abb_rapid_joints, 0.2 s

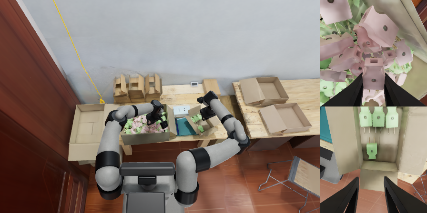R joints -58 59 -52 -91 35 77 -45, 432 -346 163, -3 7 -100, 46 -88 -8, 36. L joints -78 0 -96 -61 -2 9 -83, 436 16 95, -17 39 -90, -66 63 40, 27. Camera -163 -34 1239, 54 -2 -84, -2 -100 1
T_ROB_R: MoveAbsJ [-57.7,58.6,-52.4,-90.8,35.4,77.2,-44.5], vmax, fine, tool0;
T_ROB_R: g_MoveTo 35.6;
T_ROB_L: MoveAbsJ [-78.1,-0.2,-96.1,-60.6,-1.7,9.4,-82.8], vmax, fine, tool0;
T_ROB_L: g_MoveTo 27.4;

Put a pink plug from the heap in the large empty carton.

T_ROB_R: MoveAbsJ [-57.6,58.8,-52.5,-91.1,35.8,77.0,-43.7], vmax, fine, tool0;
T_ROB_R: g_MoveTo 36.9;
T_ROB_L: MoveAbsJ [-78.1,-0.4,-95.8,-60.5,-1.5,9.1,-83.3], vmax, fine, tool0;
T_ROB_L: g_MoveTo 4.6;
